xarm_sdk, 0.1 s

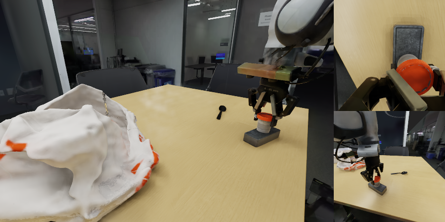R 396 -41 68, 0 0 -100, 100 7 0, 50. Camera 104 450 281, 84 -41 -36, -43 -90 1
arm.set_servo_cartesian([396.0, -41.4, 67.9, 180.0, 0.0, 94.3])
arm.set_gripper_position(486)

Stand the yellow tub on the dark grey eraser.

arm.set_servo_cartesian([394.1, -40.4, 69.6, 179.9, 0.0, 93.9])
arm.set_gripper_position(699)
